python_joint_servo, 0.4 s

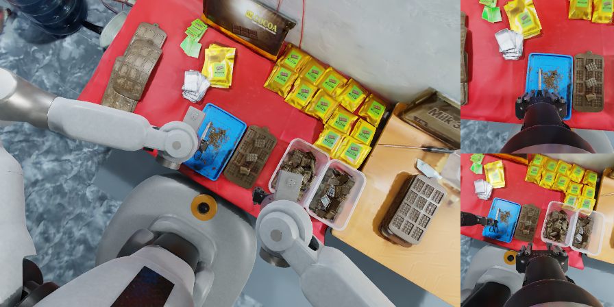R joints 45 41 -89 126 162 -28 65, 356 -141 153, 13 3 -99, 26 -96 0, 45. L joints -11 -47 72 -112 -149 10 -71, 390 121 16, 14 0 -99, 7 -100 1, 28. Camera 355 -19 895, 6 3 -100, 50 -87 0
right.servo_j([0.780, 0.709, -1.558, 2.198, 2.832, -0.487, 1.138])
right.gripper.move(0.045)
left.servo_j([-0.183, -0.812, 1.261, -1.952, -2.598, 0.182, -1.248])
left.gripper.move(0.028)

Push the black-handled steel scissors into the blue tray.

right.gripper.move(0.046)
left.servo_j([-0.233, -0.785, 1.237, -2.010, -2.660, 0.181, -1.297])
